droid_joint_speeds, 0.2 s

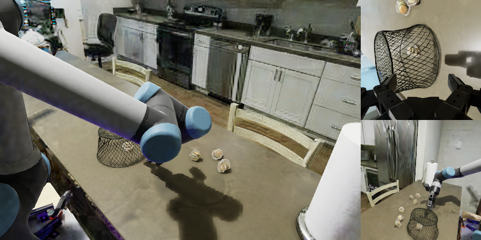R joints -216 -86 117 -84 -55 -53, 423 32 83, -7 75 -65, 6 -65 -76, 85. Camera 44 -527 562, 61 63 -48, 73 -68 4

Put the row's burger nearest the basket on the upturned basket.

[0.04, -0.15, -0.11, -0.01, -0.18, 0.19, 0.00]
